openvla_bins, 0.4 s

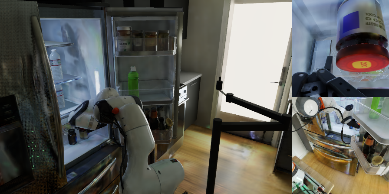R -446 210 1478, -47 50 73, -73 24 -64, 79. Camera 789, 0 -94 -34

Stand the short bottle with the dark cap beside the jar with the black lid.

154 108 90 128 128 128 230
